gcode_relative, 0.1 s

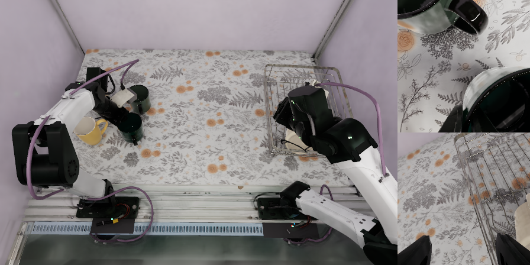R 222 -259 279, 80 -6 -60, -29 -91 -29, 51. L 307 280 95, 29 -20 -94, -60 -80 -1, 8. Camera -186 7 846, 50 -1 -87, 1 -100 1

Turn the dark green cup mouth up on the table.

T1 G91 G1 X1.4 Y-12.2 Z-5.1 A-3.7 B5.3 C0.4 S50.4
T2 G91 G1 X-0.1 Y0.0 Z-5.1 A0.0 B0.0 C0.0 S0.0
